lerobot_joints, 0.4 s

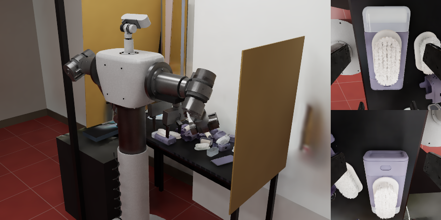R joints 145 -110 -126 -66 25 113 148, 387 44 78, 2 12 -99, -99 14 -1, 91. L joints -112 -101 142 -109 -15 129 -143, 403 163 90, 1 -2 -100, 99 -15 1, 88. Camera -1029 -1089 894, 72 61 -34, 65 -76 0
{"right_j1.pos": 144.5, "right_j2.pos": -110.1, "right_j3.pos": -125.8, "right_j4.pos": -65.9, "right_j5.pos": 25.2, "right_j6.pos": 113.1, "right_j7.pos": 147.7, "right_grip.pos": 96, "left_j1.pos": -112.3, "left_j2.pos": -101.0, "left_j3.pos": 141.9, "left_j4.pos": -108.5, "left_j5.pos": -14.6, "left_j6.pos": 128.7, "left_j7.pos": -142.8, "left_grip.pos": 94}

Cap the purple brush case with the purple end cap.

{"right_j1.pos": 144.5, "right_j2.pos": -109.4, "right_j3.pos": -125.4, "right_j4.pos": -66.9, "right_j5.pos": 25.6, "right_j6.pos": 114.6, "right_j7.pos": 147.7, "right_grip.pos": 96, "left_j1.pos": -113.4, "left_j2.pos": -100.0, "left_j3.pos": 142.7, "left_j4.pos": -108.7, "left_j5.pos": -16.5, "left_j6.pos": 128.8, "left_j7.pos": -144.4, "left_grip.pos": 92}
